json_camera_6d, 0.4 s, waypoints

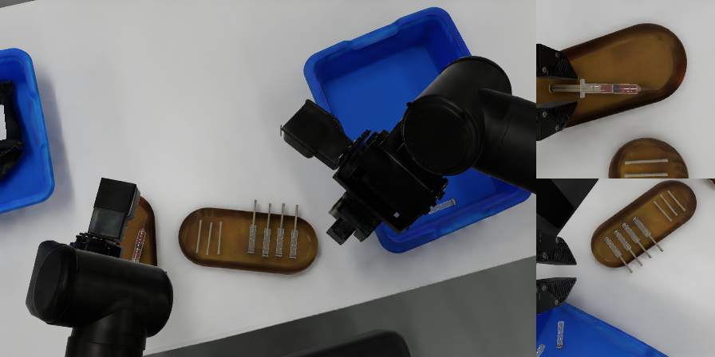R 105 62 910, -8 27 96, 66 -70 26, 15. L -205 158 988, 0 19 98, 98 20 -4, 26. Camera 1021, 0 -19 -98
{"right": {"position": [0.105, 0.062, 0.910], "rotation": [-0.745, -0.656, 0.121, 0.662, -0.704, 0.258], "gripper": 0.015}, "left": {"position": [-0.205, 0.158, 0.988], "rotation": [0.208, -0.961, 0.181, 0.978, 0.204, -0.042], "gripper": 0.026}}

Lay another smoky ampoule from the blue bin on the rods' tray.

{"right": {"position": [0.207, 0.028, 0.914], "rotation": [-0.995, -0.064, 0.071, 0.087, -0.913, 0.399], "gripper": 0.014}, "left": {"position": [-0.207, 0.158, 0.990], "rotation": [0.211, -0.961, 0.181, 0.977, 0.208, -0.038], "gripper": 0.027}}
